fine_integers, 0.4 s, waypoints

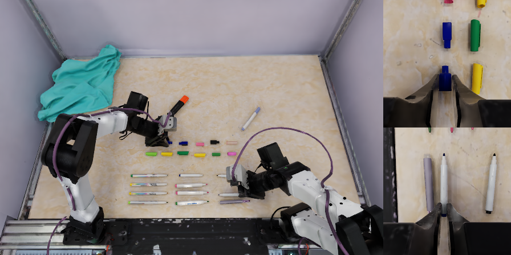R 120 -161 27, -2 70 -71, 100 0 -3, 8. L 321 92 21, 0 -75 -67, -100 0 1, 16. Camera -156 -26 969, 49 2 -87, 0 -100 -3
12012,-16102,2692,-17697,-17379,-6954,846,32082,9232,2073,17265,-17175,7662,1647

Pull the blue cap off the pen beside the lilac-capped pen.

12622,-16036,2507,-17856,-17460,-7073,0,31841,9117,2080,16999,-17026,7714,0
